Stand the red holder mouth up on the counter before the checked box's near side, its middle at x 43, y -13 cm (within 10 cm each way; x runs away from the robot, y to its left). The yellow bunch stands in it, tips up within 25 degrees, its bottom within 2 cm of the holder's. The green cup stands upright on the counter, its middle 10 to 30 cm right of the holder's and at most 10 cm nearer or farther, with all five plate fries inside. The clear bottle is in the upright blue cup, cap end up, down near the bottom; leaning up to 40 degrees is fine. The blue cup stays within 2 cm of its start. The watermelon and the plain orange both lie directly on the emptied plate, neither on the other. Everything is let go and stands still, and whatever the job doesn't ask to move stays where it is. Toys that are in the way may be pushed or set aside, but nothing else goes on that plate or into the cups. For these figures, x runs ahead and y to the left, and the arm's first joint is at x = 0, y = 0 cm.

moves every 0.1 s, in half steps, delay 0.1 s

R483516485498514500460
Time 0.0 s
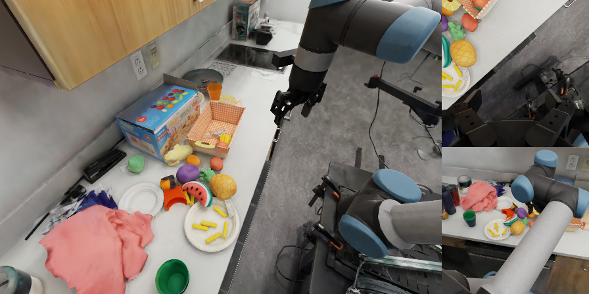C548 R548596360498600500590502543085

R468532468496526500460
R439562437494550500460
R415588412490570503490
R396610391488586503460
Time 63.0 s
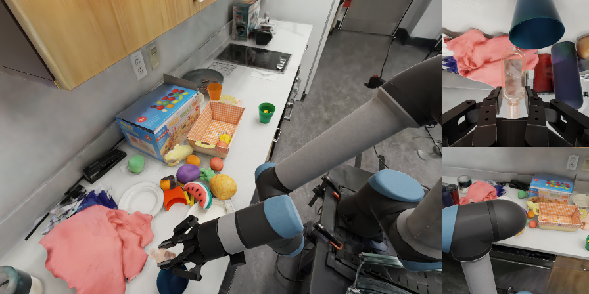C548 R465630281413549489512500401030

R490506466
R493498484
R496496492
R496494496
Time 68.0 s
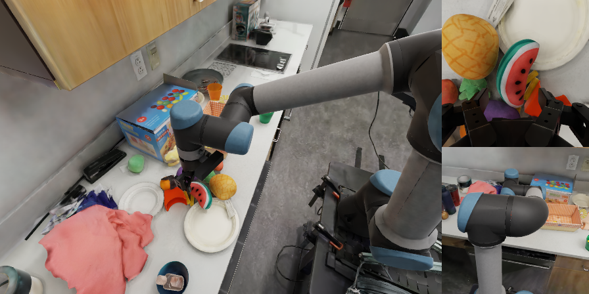C548 R479650344500600500437500422067

R498498504
hold
hold
hold
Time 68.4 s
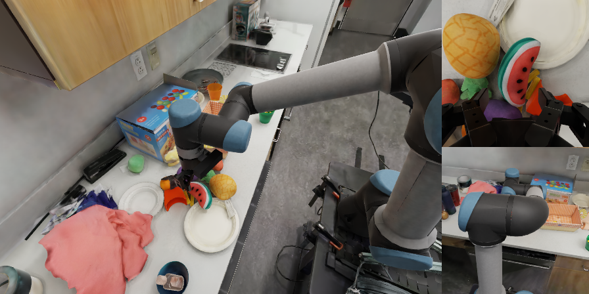C548 R479650345501600500436500423067

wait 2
R498514502489504489500
R496526504479508477500
R498554502474510471500
R500578502474512471500
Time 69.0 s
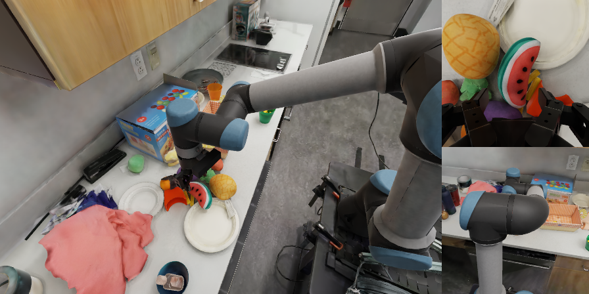C548 R478651345505600496435500424067

R504582498481508477500
R506580496487506485500
R508564494492504492500
R506550494496502496500
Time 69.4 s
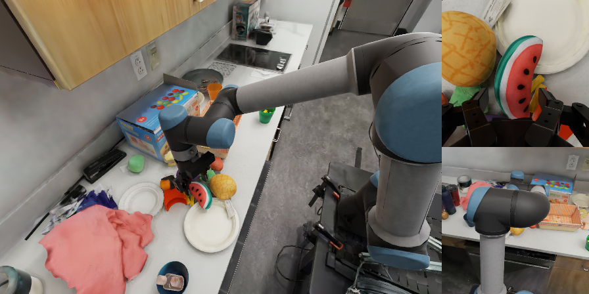C548 R479661345515598487432501426067

R506534496
R504522496
R504514498498500500460
R504508498498500500460
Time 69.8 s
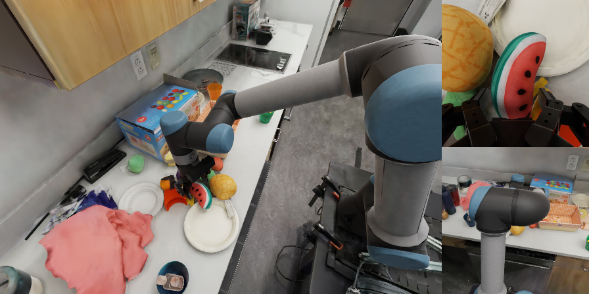C548 R479665345515598486432500427067

R502506498498500500460
R502506498
R502504498500500500460
R502504498500500498460
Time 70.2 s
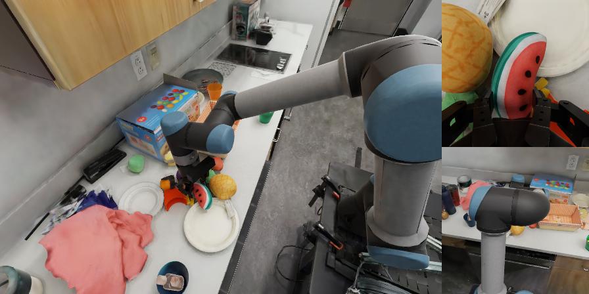C548 R479665345515598486432500427046

R502502498500500498460
R502502498500500498460
hold
hold
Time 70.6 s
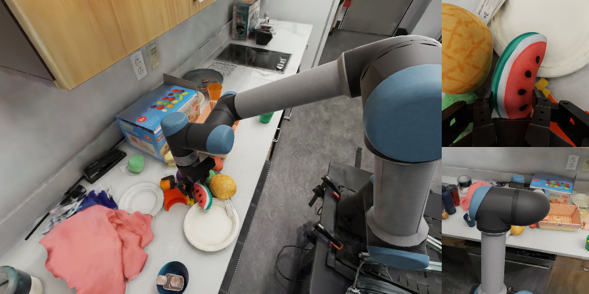C548 R479666345515598486432500427046

hold
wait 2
R502476496
R504452492
R505426480500488502490
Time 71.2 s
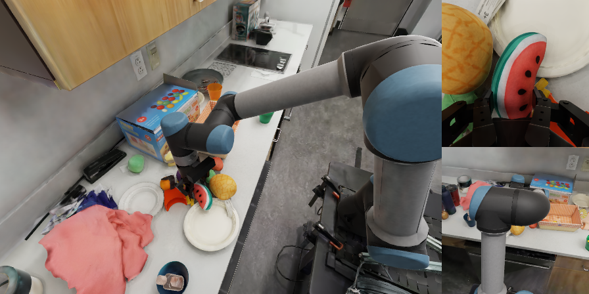C548 R480665345516598486432500427046

R506402470500476506490
R504414460497438512490
R503432452495406518490
R503456446493378524490
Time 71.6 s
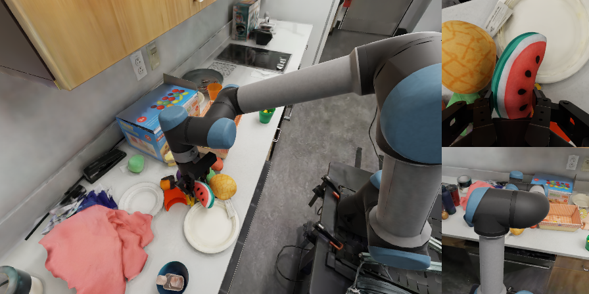C548 R481656341516598487444498417046

R505472440493362526490
R505484436494352528490
R504490434494348528490
R504494432495346526490
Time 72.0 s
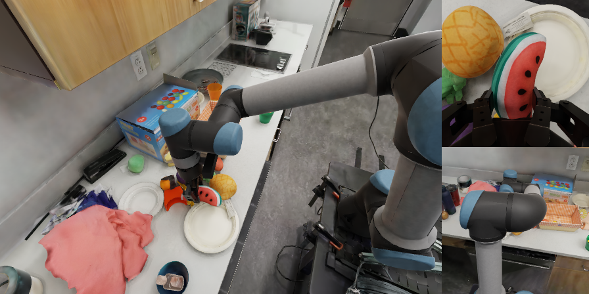C548 R481654334511599491499491400046

R506496432495346524490
R506496432499346522490
R506496432501346520490
R506496434505344520490
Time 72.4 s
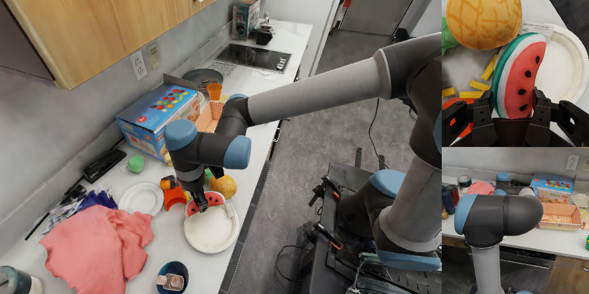C548 R482655326506600494560492420046

R504498434505344520490
R505502442507348518490
R503506446507354518490
R503518454505384514490
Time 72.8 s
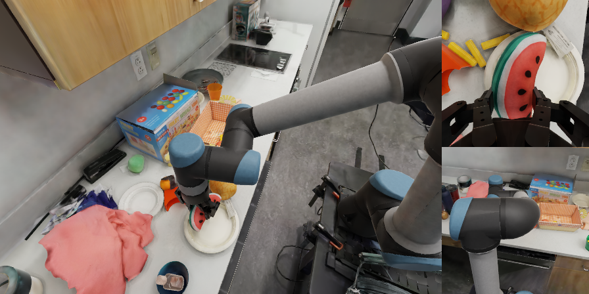C548 R483656319502600498593497465046

R502530458505412512490
R502538468502444508490
R501544478502468506490
R501542486502484504490
